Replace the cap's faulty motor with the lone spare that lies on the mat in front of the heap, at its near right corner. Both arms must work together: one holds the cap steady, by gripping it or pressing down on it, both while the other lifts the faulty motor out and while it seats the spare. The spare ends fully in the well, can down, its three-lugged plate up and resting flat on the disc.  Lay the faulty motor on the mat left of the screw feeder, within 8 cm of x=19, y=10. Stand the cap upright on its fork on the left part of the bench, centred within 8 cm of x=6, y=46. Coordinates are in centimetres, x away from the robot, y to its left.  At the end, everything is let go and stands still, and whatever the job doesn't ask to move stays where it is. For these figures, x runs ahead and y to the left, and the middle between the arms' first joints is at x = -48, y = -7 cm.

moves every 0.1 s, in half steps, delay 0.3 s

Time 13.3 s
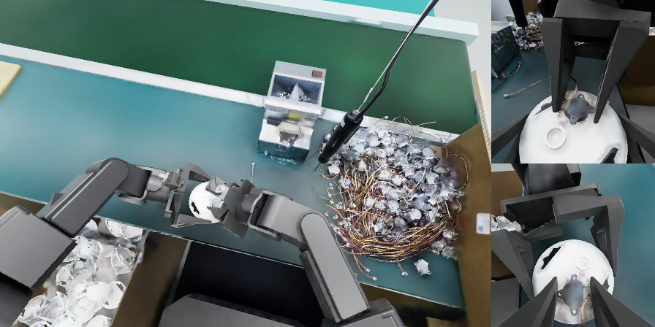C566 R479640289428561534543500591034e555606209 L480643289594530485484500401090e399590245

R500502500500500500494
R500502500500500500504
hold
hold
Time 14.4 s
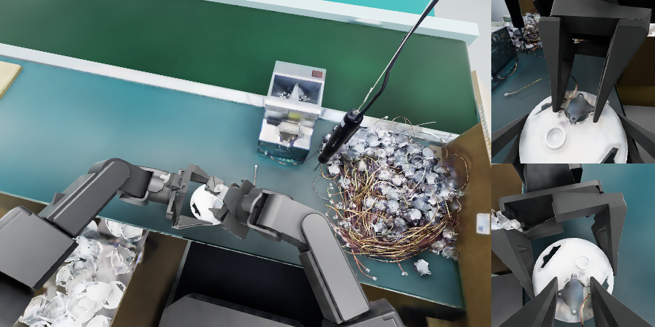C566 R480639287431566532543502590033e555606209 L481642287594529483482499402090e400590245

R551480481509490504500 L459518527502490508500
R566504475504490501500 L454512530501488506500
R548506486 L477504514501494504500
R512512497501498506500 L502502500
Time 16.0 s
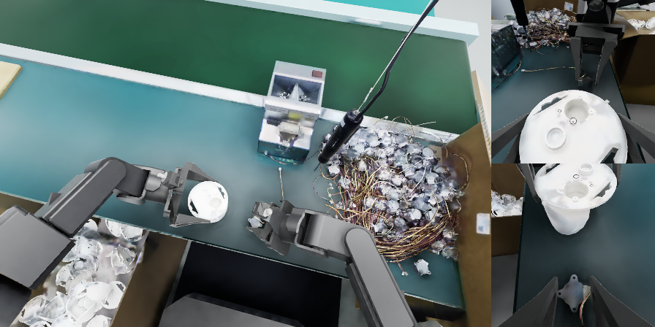C566 R500651279428564528536500593034e569605202 L479643289594531485484500401090e399590245

R471502501 L503500497
R475502498 L503500497
R476502496
R476502496
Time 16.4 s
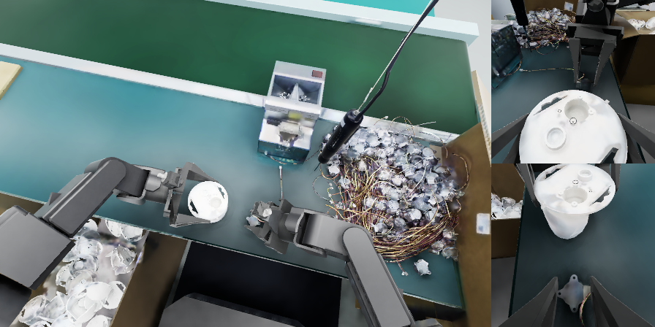C566 R499651280427562529536499593034e568605202 L479643289594531485484500401090e399590245

R476502496
R476502496
R476502496
R476502496
R476502496
R489502499498500500508
R500500500500500500500
R498500500500500500530
R496498501500500502530
R492494500501500504519
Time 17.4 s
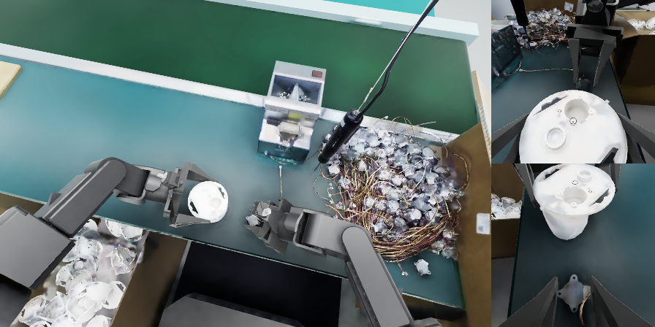C566 R499651281427562529536499593034e568605203 L479643289594531485485500401090e399590245

R486490501
R482488502
R482488502
R484488502
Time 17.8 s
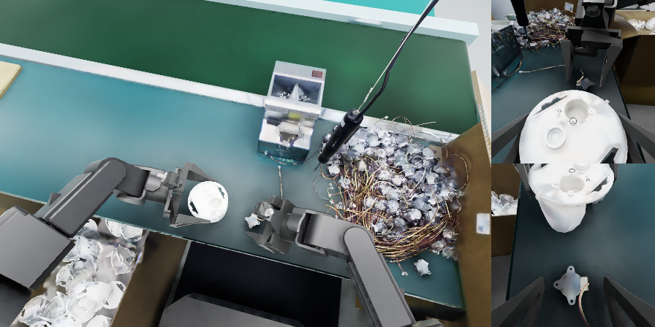C566 R501653280428563529537499593063e569605202 L479643289594531485485500401090e399590245

R503470495
R520452491
R535442493505510503500
R553446499506524500500
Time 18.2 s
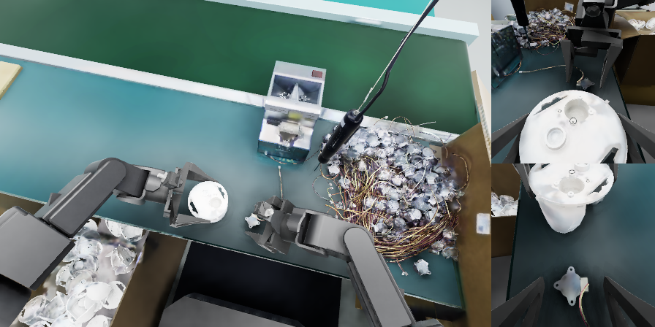C566 R501652280428564528537500593063e569605201 L479643289594531485485500401090e399590245

R548452492507532502500
R539452490507536504500
R535448493510536506500
R540448494509536504500
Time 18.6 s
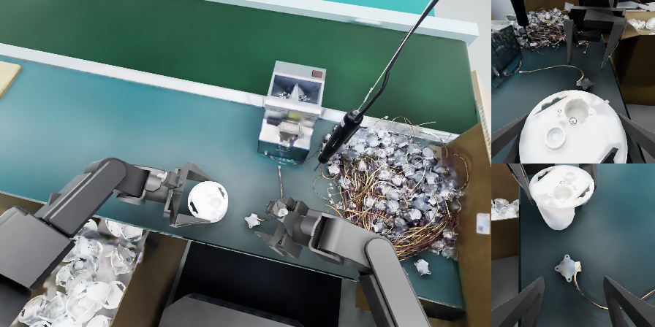C566 R508645279432564536547499588063e573607194 L479643289594531485485500401090e399590245

R544452493509538502500
R545454491509538502500
R548460486509538502500
R548464488509538502500
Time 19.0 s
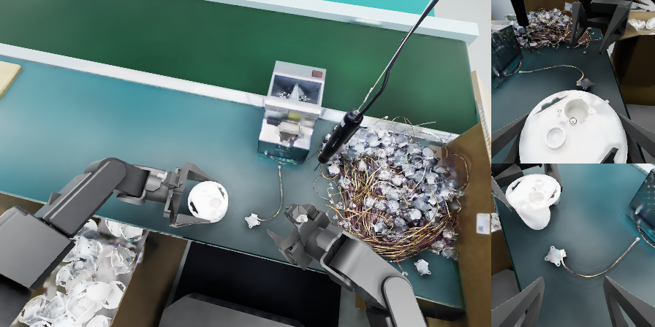C566 R516639278444562555569499572063e572612180 L479643289594531485485500401090e399590245

R551468483507538502500
R549470482507538504500
R550476479509538504500
R554482476507538504500
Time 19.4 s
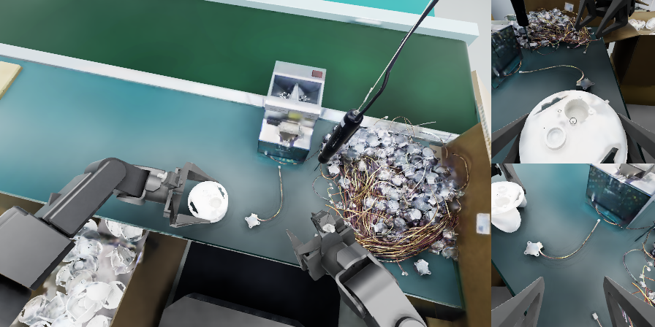C566 R527636275462561569587497550063e569616168 L479643289594531485485500401090e399590245

R559488471507538502500
R561488472507538502500
R561490470507540504500
R561490472507540502500
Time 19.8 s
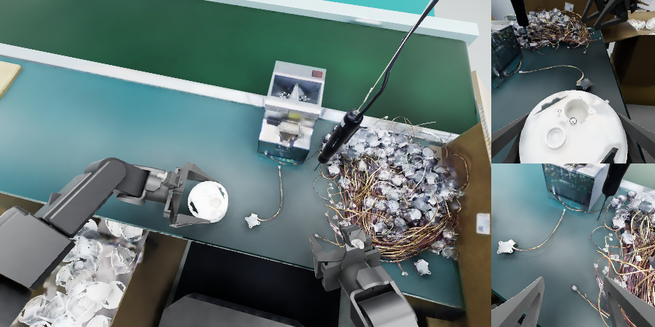C566 R540635270483559579597496524063e563619157 L479643289594531485485500401090e399590245

R559492471505538503500
R563492472507540502500
R565494471507540502500
R563498470505540505500
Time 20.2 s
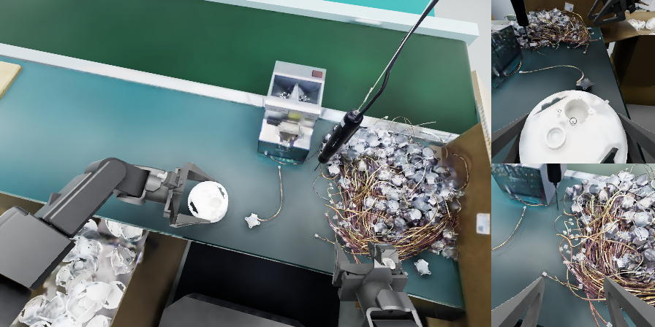C566 R553635264505558582600496496063e556620148 L479643289594531485485500401090e399590245

R563498472505540503500
R564498474507540502500
R563508478505534503500
R563518478502528501500
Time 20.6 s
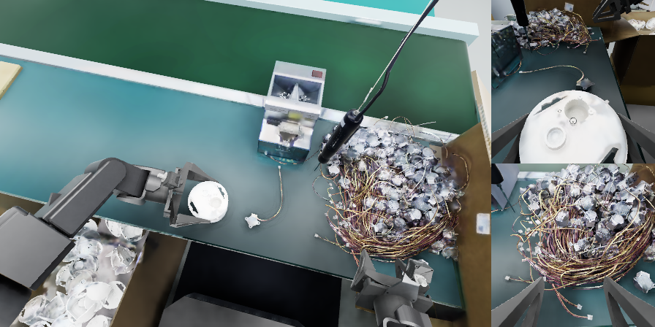C566 R566636258528556578595497469063e549621143 L479643289594531485485500401090e399590245

R544520487500518500500
R537522493499512502500
R534520496500510502500
R540520496500512502500
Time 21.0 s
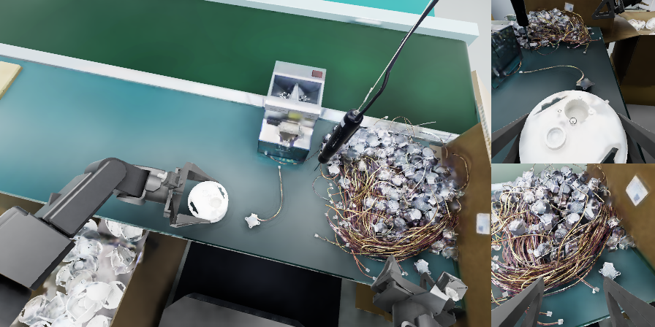C566 R578637253544553573586499449063e544622143 L479643289594531485485500401090e399590245

R533516500500510502500
R521508503502506501500
R517506502
R519506501500504502500
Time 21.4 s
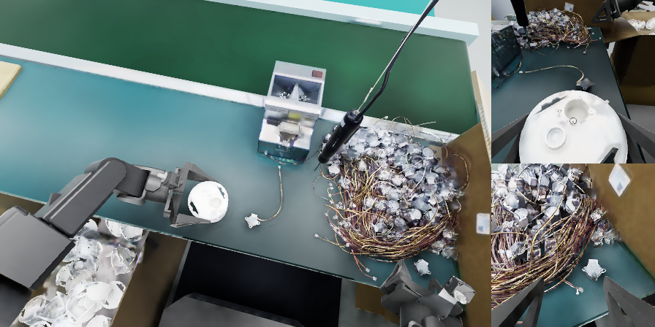C566 R585642251549554569582498443063e544622143 L479643289594531485485500401090e399590245

R523508500500506502500
R523504502502506501500
R523504502
R523504500502506500500
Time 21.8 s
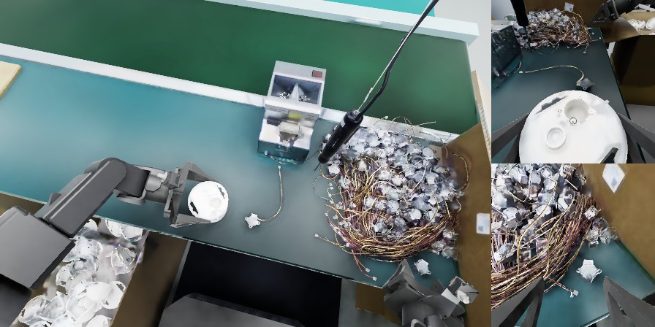C566 R587643251549554568582499442063e544622144 L479643289594531485485500401090e399590245

R521502501
R515500502
R511498503
R509496504
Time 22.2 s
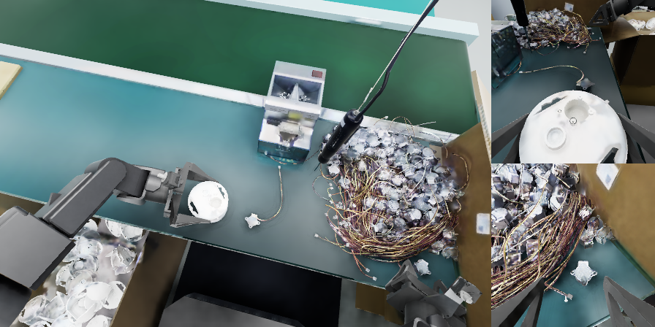C566 R589645251551553567580499440063e544622144 L479643289594531485485500401090e399590245

R509494504
R509494504
R507496502
R504498501
hold
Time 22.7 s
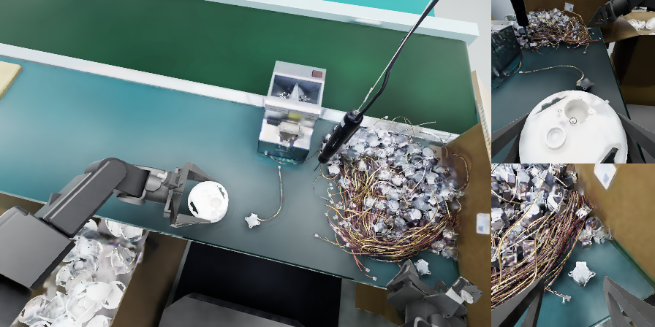C566 R590645251552553567580499440063e544622145 L479643289594531485485500401090e399590245

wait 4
R509512504
R518520508
R518520506
R514518505498498500500
R508516506
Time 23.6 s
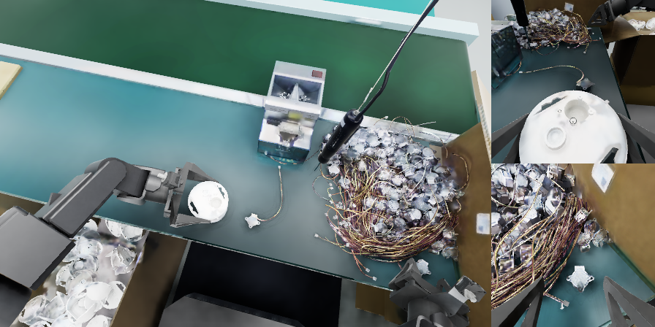C566 R592646252552552567579500439063e545622146 L479643289594531485485500401090e399590245

R511516503
R509514504
R505510503
R502512501
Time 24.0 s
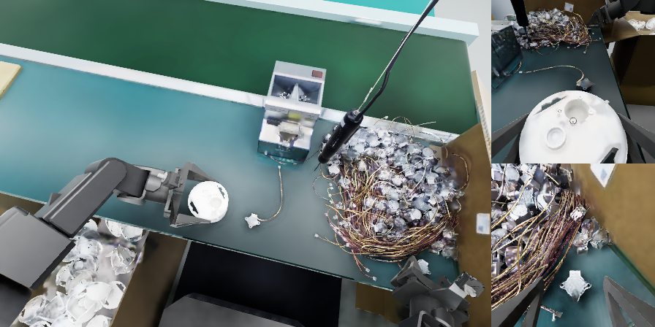C566 R594648253551553568580499440063e547622147 L479643289594531485485500401090e399590245

R502512501
R501516504
R502512501
R500506500
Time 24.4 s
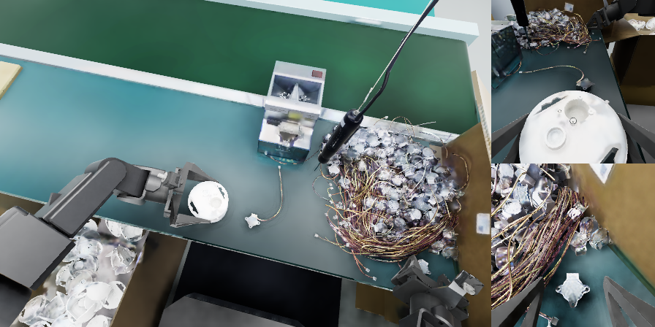C566 R596650254551553568580499440063e548622148 L479643289594531485485500401090e399590245

hold
hold
hold
R500500500500500500494
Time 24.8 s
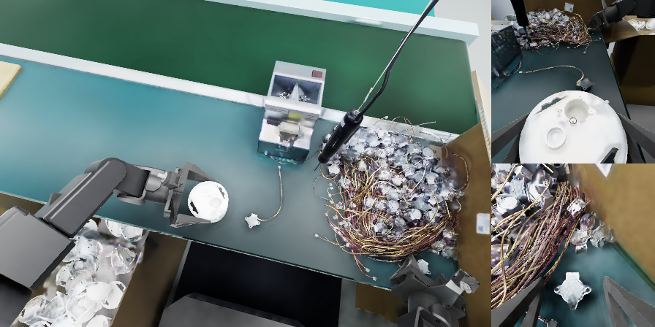C566 R596652254551553567580499440063e548622148 L479643289594531485485500401090e399590245

R500500500500500500494
R500500500500500500488
R500500500500500500488
R500500500500500500488
R500500500500500500488
R500500500500500500488
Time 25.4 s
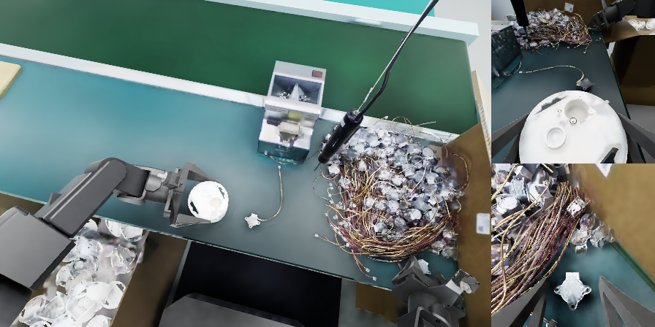C566 R596652254551553567580499440050e548622148 L479643289594531485485500401090e399590245

R500500500500500500488
R500500500500500500488
R500500500500500500494
R500500500500500500494
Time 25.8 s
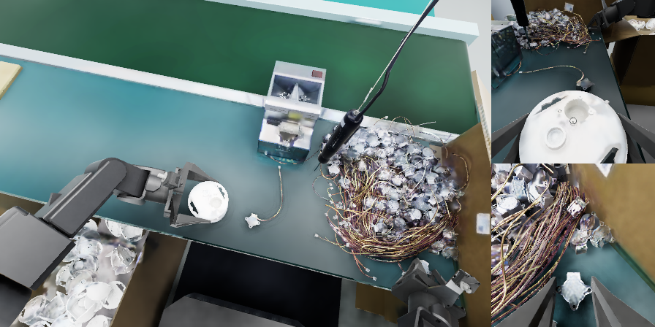C566 R596652254551553567580499440036e548622148 L479643289594531485485500401090e399590245

R500500500500500500494
R500500500500500500504
hold
hold
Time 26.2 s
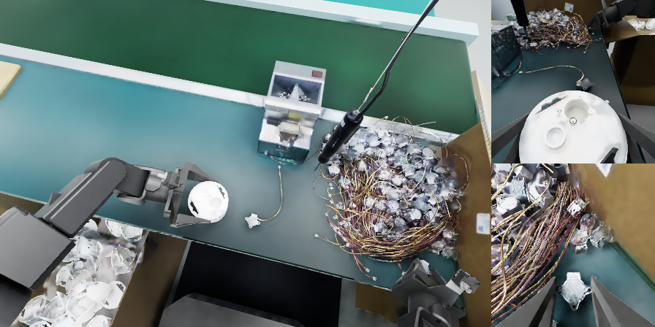C566 R596652254551553567580499440036e548622148 L479643289594531485485500401090e399590245

R493478496
R485454491
R459436508502488500500
R432434525501478498500
R418448535501474498500
R422456534502476500500
R427464531500478500500
